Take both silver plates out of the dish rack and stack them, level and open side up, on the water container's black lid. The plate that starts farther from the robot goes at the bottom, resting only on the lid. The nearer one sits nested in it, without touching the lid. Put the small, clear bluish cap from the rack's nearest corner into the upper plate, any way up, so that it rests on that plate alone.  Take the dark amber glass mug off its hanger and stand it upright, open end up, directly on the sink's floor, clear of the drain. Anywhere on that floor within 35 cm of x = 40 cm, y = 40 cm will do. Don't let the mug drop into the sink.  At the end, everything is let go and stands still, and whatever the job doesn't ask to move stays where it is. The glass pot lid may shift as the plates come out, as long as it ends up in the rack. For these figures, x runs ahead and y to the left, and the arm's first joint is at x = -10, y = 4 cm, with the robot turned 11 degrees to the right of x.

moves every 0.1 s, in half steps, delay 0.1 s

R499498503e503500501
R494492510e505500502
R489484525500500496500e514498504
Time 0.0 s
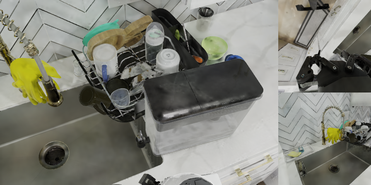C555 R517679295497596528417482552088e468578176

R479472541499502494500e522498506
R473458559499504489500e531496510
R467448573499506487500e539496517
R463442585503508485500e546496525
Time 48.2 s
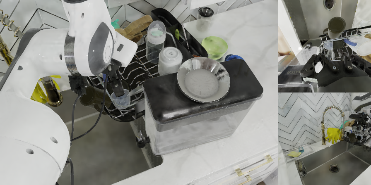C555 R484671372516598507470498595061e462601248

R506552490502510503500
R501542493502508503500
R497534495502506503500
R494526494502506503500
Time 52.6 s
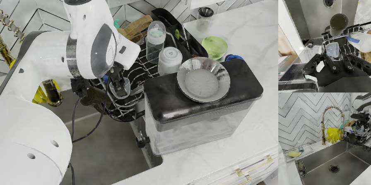C555 R487665370519598509471496596045e462598244

R530364508517466470490
R553370496518466471490
R575376486518466474490
R584384478518464474490
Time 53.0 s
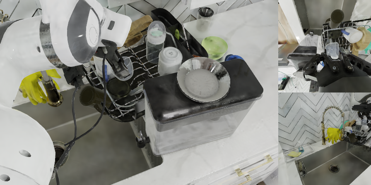C555 R491643370533592520459495591045e463593237

R589400471516466480490
R592414467514468483490
R587444467511474487490
R583466472509478491490
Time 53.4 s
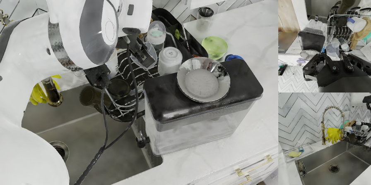C555 R507626365541586530448495585045e468586228

R569482480506480494490
R569490484507482496490
R573488487507484496490
R574486489507486496490
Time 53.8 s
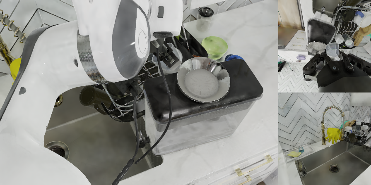C555 R519622360542585533444496583045e473582220

R577484487506486494490
R579482486508486493490
R576482488508486493490
R572500490508486493490
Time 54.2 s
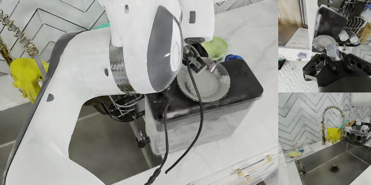C555 R532620355543584534442496582045e477581217

R562514493507486496490
R547520499507486496490
R526530506507488496490
R510532513507488496490
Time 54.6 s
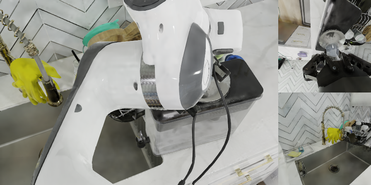C555 R542622352543583536441496580045e480580214

R500530516505490497490
R498526517505492497490
R500518516505492497490
R500512516507492496490
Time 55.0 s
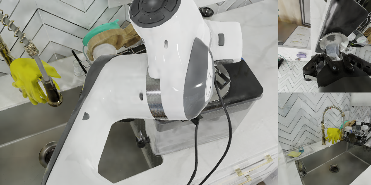C555 R542627352542583536439496579045e480580213

R503510517507494496490
R502512515507494496490
R502512515508494498490
R502508515508496498490
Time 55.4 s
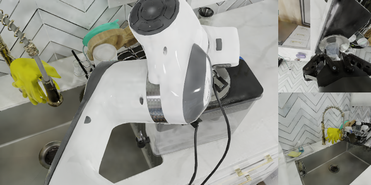C555 R542630352542583536438497579045e480580213

R503502514508496498490
R503496514508496498490
R503494514508496498490
R503494514508496498490
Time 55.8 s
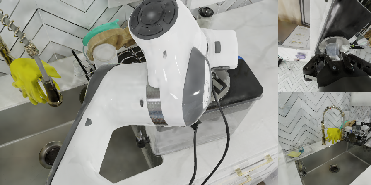C555 R542632352542583536438497579045e480580213

R503494514508496498490
R504496511506496499490
R504496507
R502496503
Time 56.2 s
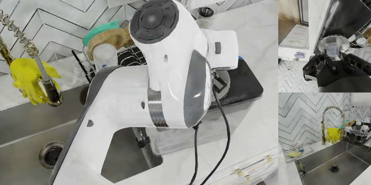C555 R542631353542582539437495578045e480580213

hold
hold
hold
hold
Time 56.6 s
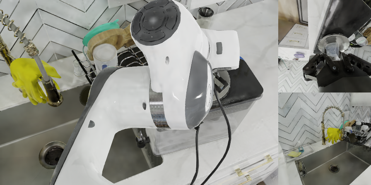C555 R542631354542582540437494578045e480580213

hold
R494482497499500498518
R488464491500500500518
R484446488500502500518
R481434483497502499511
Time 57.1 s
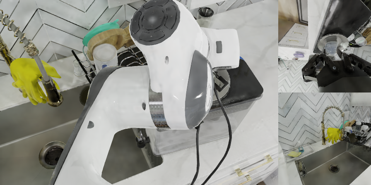C555 R542629354542581541436494577056e481580212

R478436505496514500500
R474444531491524500500
R474462556491534500500
R474478576489538501500
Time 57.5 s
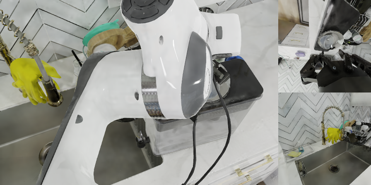C555 R539620352542582539439494579063e480580213

R479494585490538499500
R490500572491530496500
R497502564493526495500
R497500552494524497500
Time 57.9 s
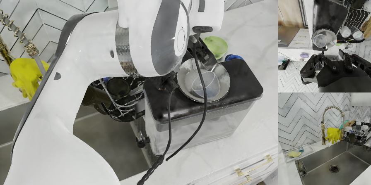C555 R536618360546584530450497586063e474585226

R496496546495522498500
R493496541497520499500
R490498540497518499500
R486502537497516499500
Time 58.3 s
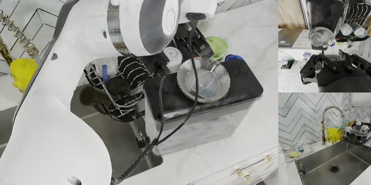C555 R536618365548584524457499590063e472591236

R484504537496516500500
R484504537497516502500
R486506533498512501500
R488508527500510500500
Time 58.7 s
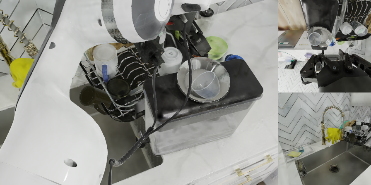C555 R536617367549584521461500592063e472595243

R487510521500508500500
R484510516498506501500
R484510513
R484510511
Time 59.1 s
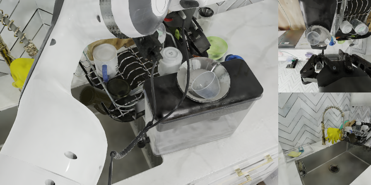C555 R536617369550584520463500593063e473598246

R487508514
R491504512
R495498507
R498496501
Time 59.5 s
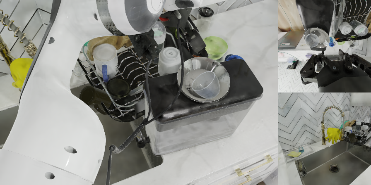C555 R534619371550585518465501594063e473601248

R501494497
R500496496
R500498496
R498500497
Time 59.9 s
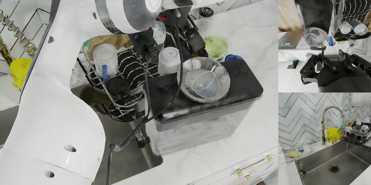C555 R534618371551584518465501594063e473601249

R498500497
R498500497
R498500497
R498500497
R498500497
R498500497
R498502497
hold
R499504498
R499504498
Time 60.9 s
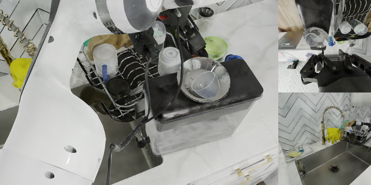C555 R535618371550584518465500594063e473601249

hold
hold
hold
hold
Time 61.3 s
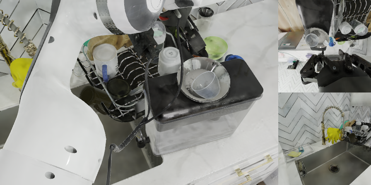C555 R534618370550585518465501594063e473601249

hold
hold
hold
R514514504502506499460
R526530506502512499460
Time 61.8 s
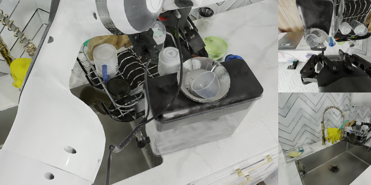C555 R534618370550585518465501594060e473601249

R537542509502518499460
R546550513502524499460
R539538517503520496460
R536536519503514496470
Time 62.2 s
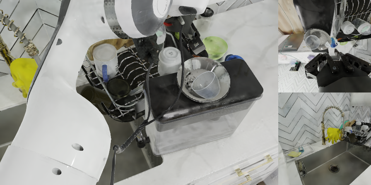C555 R538624369549586514471501596025e474602249

R527530519502508495480
R518518520504506495490
R514518517504506495500
R512522514504506495500
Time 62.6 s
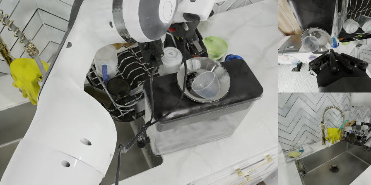C555 R541628370550585513473502596000e475604251

R510524510503504496500
R509524509503504496500
R506522503503504496500
R507518501503506496500
